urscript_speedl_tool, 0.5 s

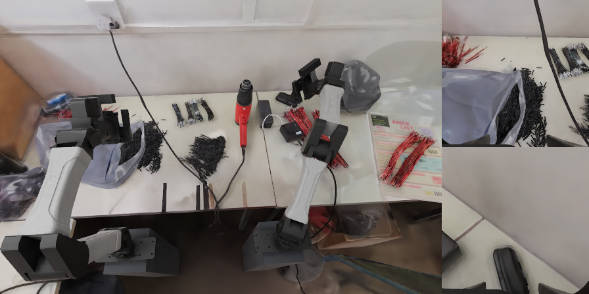R 354 783 736, -45 56 69, 78 -13 61, 70. L -337 661 422, -4 70 71, 100 -1 7, 74. Camera 877, 1 87 50, 100 -1 0

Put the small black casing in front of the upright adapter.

speedl(in_tool([-0.010, -0.007, 0.091, 0.00, 0.02, -0.01]), a=5) # right
rq_move(11) # right
speedl(in_tool([0.000, 0.000, 0.000, 0.00, 0.00, 0.00]), a=5) # left
rq_move(0) # left
